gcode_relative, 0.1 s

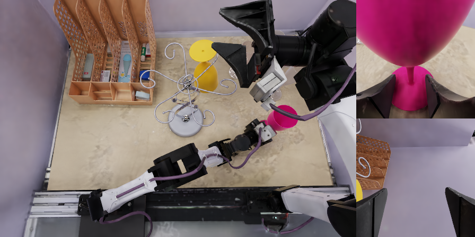R 362 -58 469, 8 100 -1, 1 0 100, 89. L 278 -323 22, 49 -87 -2, -87 -49 0, 44. Camera 74 32 801, 31 1 -95, -2 -100 -1

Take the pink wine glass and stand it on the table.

T1 G91 G1 X0.9 Y0.4 Z-0.7 A0.0 B0.1 C-0.2 S88.8
T2 G91 G1 X0.3 Y0.5 Z-0.1 A0.0 B0.0 C0.0 S46.1
